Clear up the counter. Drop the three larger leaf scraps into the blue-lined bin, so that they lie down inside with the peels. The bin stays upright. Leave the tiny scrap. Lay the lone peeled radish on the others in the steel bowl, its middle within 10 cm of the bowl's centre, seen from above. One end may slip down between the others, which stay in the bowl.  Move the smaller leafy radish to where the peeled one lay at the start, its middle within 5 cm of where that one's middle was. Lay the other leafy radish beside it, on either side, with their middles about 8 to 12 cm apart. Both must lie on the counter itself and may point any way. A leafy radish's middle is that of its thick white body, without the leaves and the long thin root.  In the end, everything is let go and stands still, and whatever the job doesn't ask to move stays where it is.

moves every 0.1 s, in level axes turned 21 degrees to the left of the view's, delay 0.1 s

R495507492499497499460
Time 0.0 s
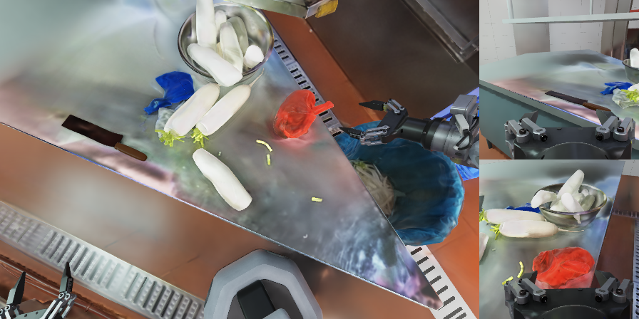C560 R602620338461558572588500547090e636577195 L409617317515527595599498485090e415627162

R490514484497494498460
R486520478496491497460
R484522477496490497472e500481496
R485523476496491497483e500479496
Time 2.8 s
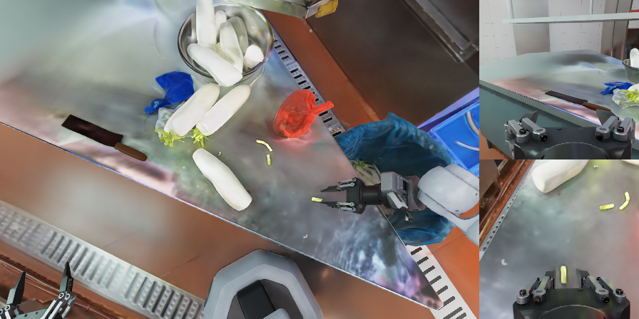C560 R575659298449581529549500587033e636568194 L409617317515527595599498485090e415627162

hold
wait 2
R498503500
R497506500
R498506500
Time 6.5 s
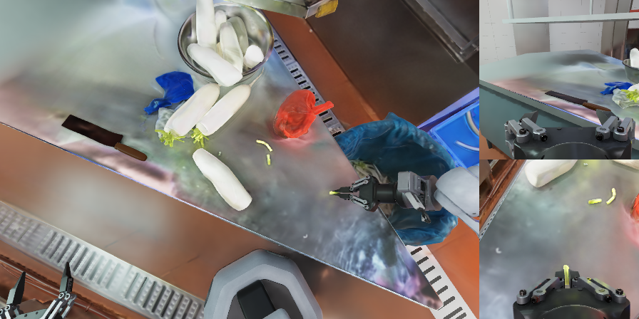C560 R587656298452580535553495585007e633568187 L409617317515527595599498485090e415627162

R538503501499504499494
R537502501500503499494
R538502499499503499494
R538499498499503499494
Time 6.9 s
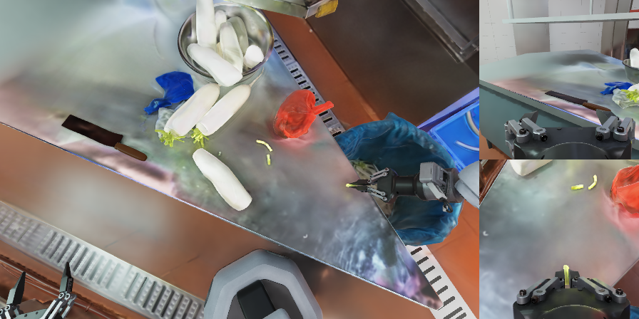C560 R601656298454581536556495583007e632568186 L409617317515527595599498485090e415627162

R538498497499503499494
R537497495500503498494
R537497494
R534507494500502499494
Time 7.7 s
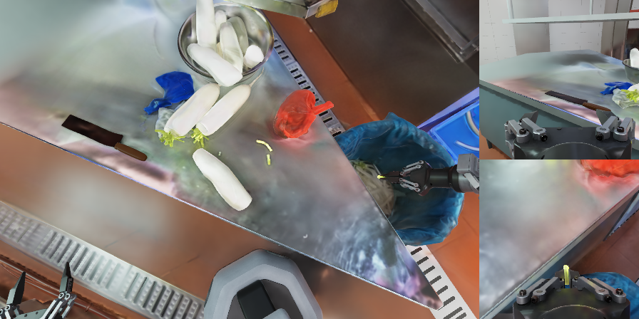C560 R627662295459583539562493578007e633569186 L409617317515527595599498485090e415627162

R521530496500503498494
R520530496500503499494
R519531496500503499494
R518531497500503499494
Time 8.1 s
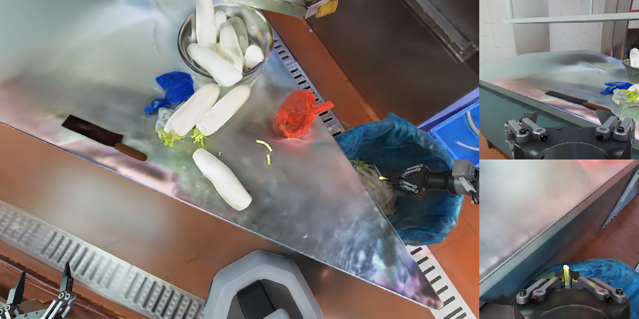C560 R635674294463583541565491576007e634571189 L409617317515527595599498485090e415627162

R517532496499503499494
R517532497499503499493
R516532497500503498493
R516532496500503498493
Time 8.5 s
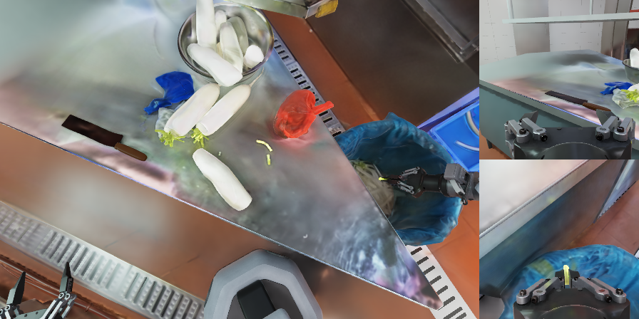C560 R642687294466584543567490573007e636573195 L409617317515527595599498485090e415627162

R515532495500503499493
R516532497500503499493
R516533496499503499493
R516533497499503499493
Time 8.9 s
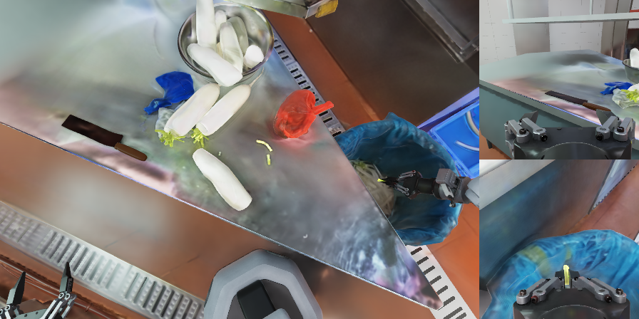C560 R648699293469584545570488570007e638576201 L409617317515527595599498485090e415627162

R516533496500503498493
R516533495500503498493
R516533495500503499493
R517532497500503499493
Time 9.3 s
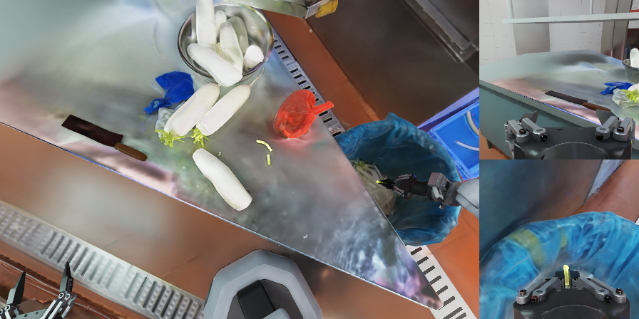C560 R654713292472584546573487567007e639583208 L409617317515527595599498485090e415627162

R517532498500503498493
R516533497500503498493
R514533497500504499493
R515532498500504499493
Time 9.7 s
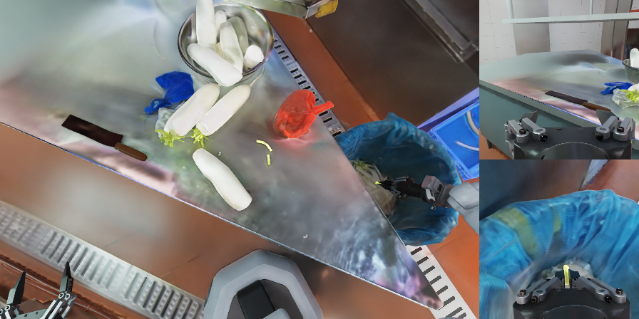C560 R660725292477585547575485564007e637595211 L409617317515527595599498485090e415627162

R515531498500503499493
R510518499
R509516499500502499493
R509518499
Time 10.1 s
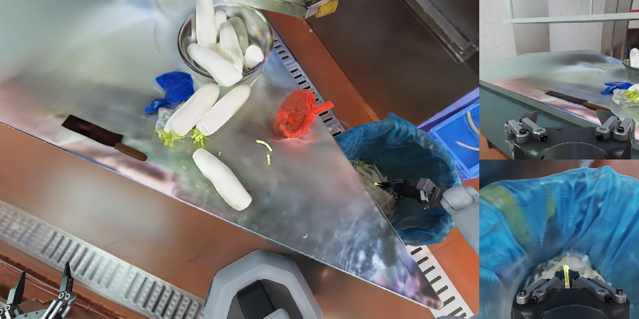C560 R665734292479585548577484562007e633606214 L409617317515527595599498485090e415627162

R505516497500502500493
R507512497
R506512498
R504512498500501499493
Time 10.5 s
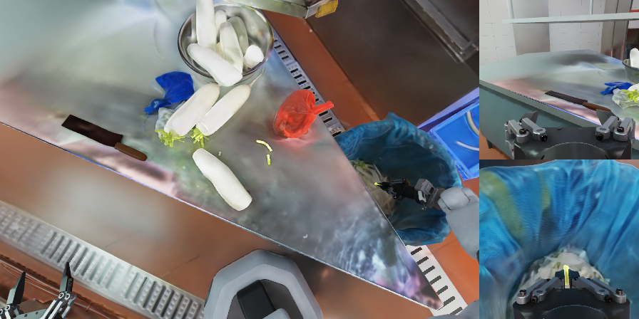C560 R667740291480585549578483561007e630612217 L409617317515527595599498485090e415627162

R504510498
R503508498
R502508498
R502506498
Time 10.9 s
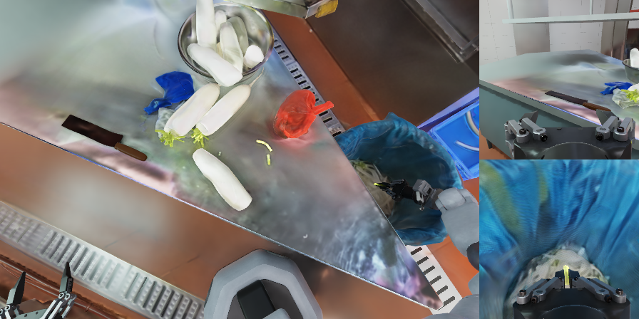C560 R669743291481585549578482560007e628616220 L409617317515527595599498485090e415627162

R501506498500501500493
R502507498
R501507498
R500504498500501500525
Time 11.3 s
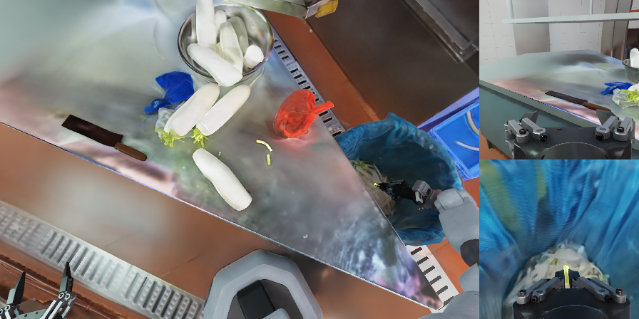C560 R669745291482585550579482559007e626618222 L409617317515527595599498485090e415627162

R500501498500500500525
R499501498500500500520
R499501498500500500506
R499501498
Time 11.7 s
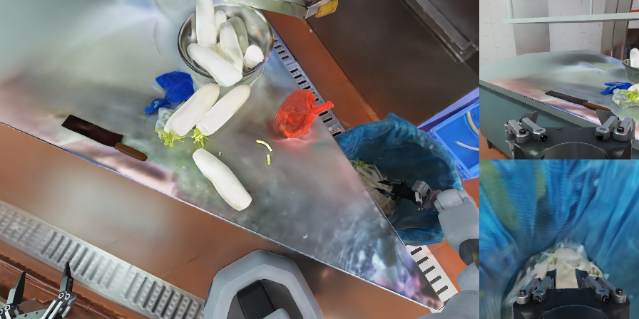C560 R670745291482585550579482559031e626619223 L409617317515527595599498485090e415627162

hold
hold
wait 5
R494488504500495499500
R488476507499491497500
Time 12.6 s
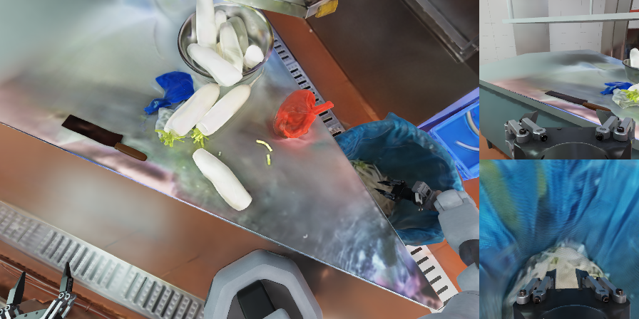C560 R668744291481585549578482560031e628615221 L409617317515527595599498485090e415627162

R482460513499485496500
R473452515500481496500
R472448516500480495500
R470449514499479495500
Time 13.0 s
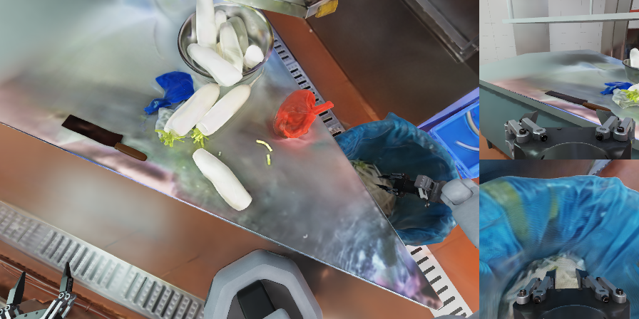C560 R662726296477587544560477576031e636596217 L409617317515527595599498485090e415627162

R470449514499479495500
R470450513499480495500
R469451512499480495500
R470450514499479495500
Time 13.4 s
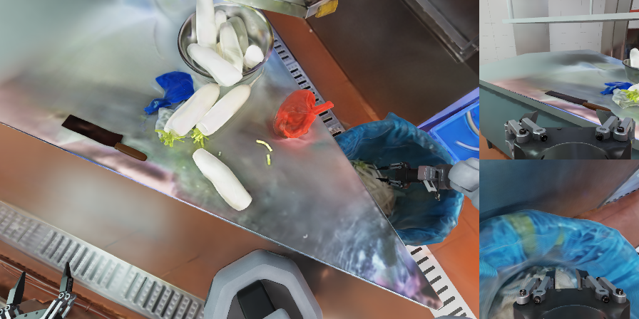C560 R650705301473590535534475591031e642576218 L409617317515527595599498485090e415627162

R473447517500481496500
R474447520501481495500
R473449520501481495500
R471450519501481495500
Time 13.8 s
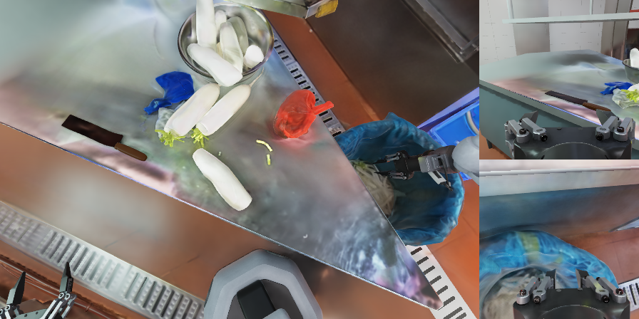C560 R640685307471592526506475597031e641573212 L409617317515527595599498485090e415627162

R470453519501481495500
R469456519501481495500
R468459520501480495500
R467461521501480495500
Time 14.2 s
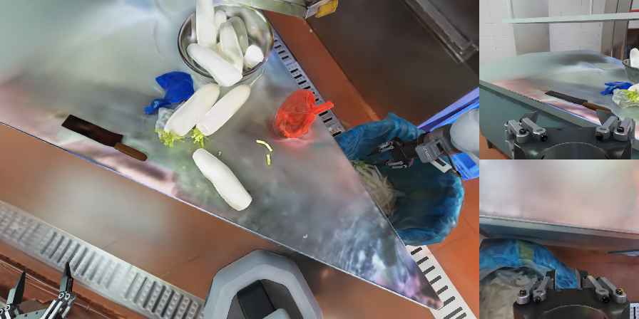C560 R628667313471594518478475594031e641573214 L409617317515527595599498485090e415627162

R470470518501483496500
R472476517501486497500
R472482514500487497500
R470483516500487497500
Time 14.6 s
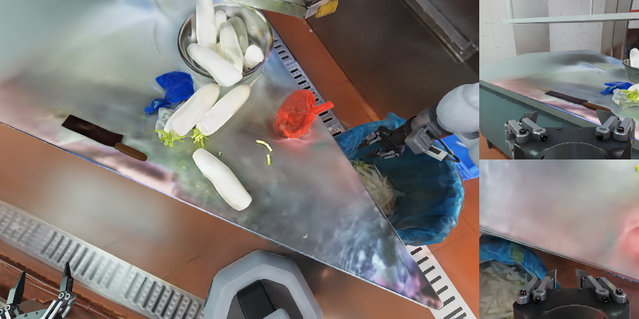C560 R616657320473596512457477587031e642571223 L409617317515527595599498485090e415627162

R468488515500487497500
R468492515500487497500
R468497514500488497500
R468500514500489497500
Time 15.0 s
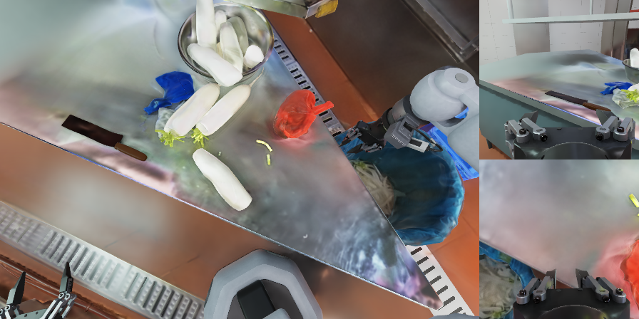C560 R603653326475596507441479578031e642568234 L409617317515527595599498485090e415627162

R468502513500489497500
R468502512500489496500
R468502512499489496500
R467502512499489496500
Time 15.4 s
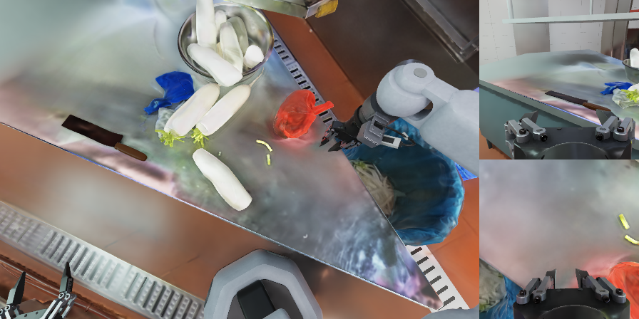C560 R589654331478598503429482568031e639564247 L409617317515527595599498485090e415627162

R468502512500489495500
R469502511500489495500
R467501510500489495500
R467501511501489494500
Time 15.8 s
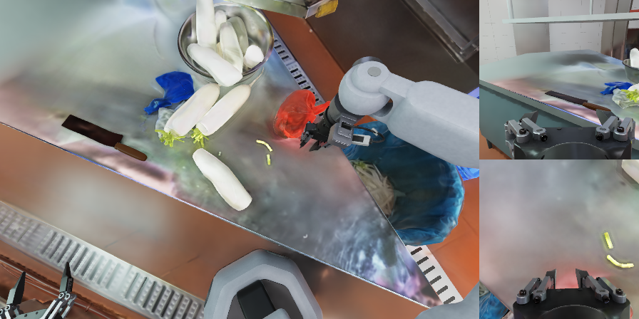C560 R576654336484599500418487556031e634561262 L409617317515527595599498485090e415627162

R467501510501488494500
R467501509500488494500
R482501506500493496500e484486522
R486502506501495496500e485485519
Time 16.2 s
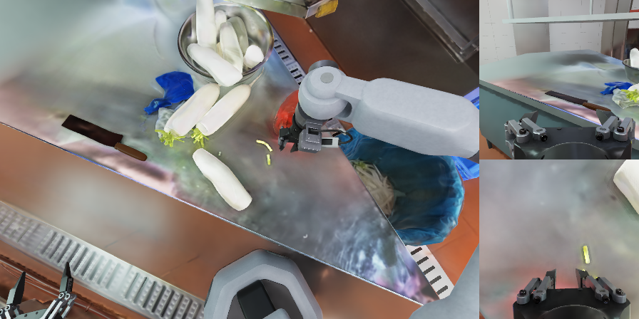C560 R563654339491600499410492542031e627557275 L409617317515527595599498485090e415627162

R485502507501494495500
R484501506501494497500
R489502506501496497500
R490503505500496497500e485488514
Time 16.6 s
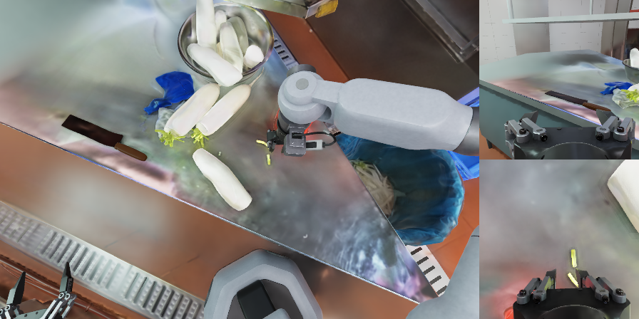C560 R558655341496600500407496536031e621553281 L409617317515527595599498485090e415627162

R490503504500496497500e484485514
R496503504501497497500
R497504503501497498500
R496504503500497498500
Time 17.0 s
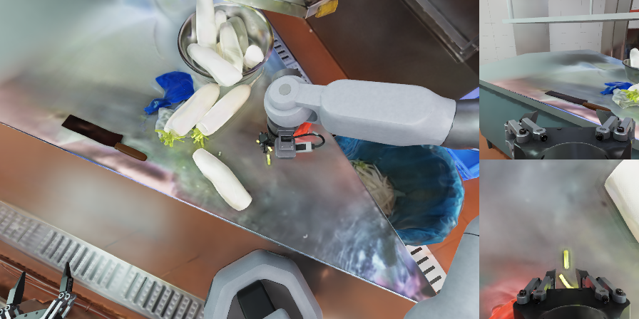C560 R554657342499600500405499531031e617550285 L409617317515527595599498485090e415627162

R497504502
R500505501e494492504
R503507500e495491502
R503505501
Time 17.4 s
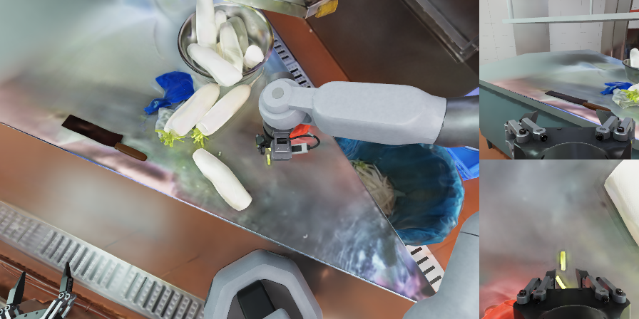C560 R553659342499600499404500529031e615549287 L409617317515527595599498485090e415627162

R502502501
R501500502
R502500502
R502500502
R501499502
R501499502
hold
